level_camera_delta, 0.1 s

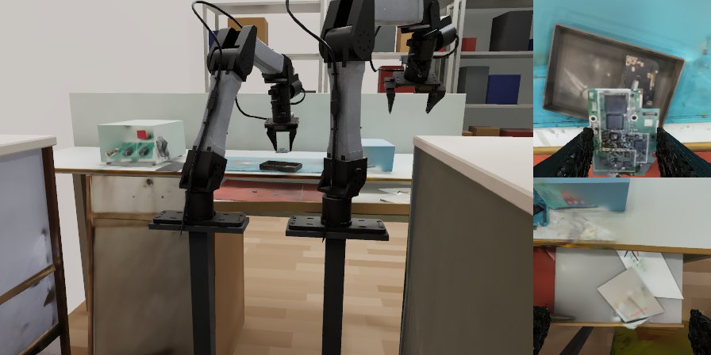R 374 45 1062, 4 88 48, 99 2 -12, 94. L 53 176 1252, 6 97 23, 99 -3 -15, 45. Camera 300, 0 21 98, 100 0 0

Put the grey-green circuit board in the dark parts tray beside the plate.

R500500500500500500500 L489493519501517501496
